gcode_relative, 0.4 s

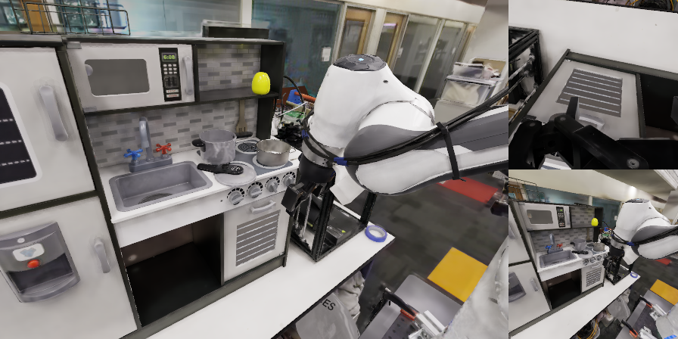R 389 108 566, 25 -14 -96, -4 99 -16, 87. Camera 94 530 931, 66 -58 -49, -64 -77 5

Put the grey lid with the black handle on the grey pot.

G91 G1 X41.8 Y7.3 Z12.4 A0.1 B-5.8 C-5.4 S71.1
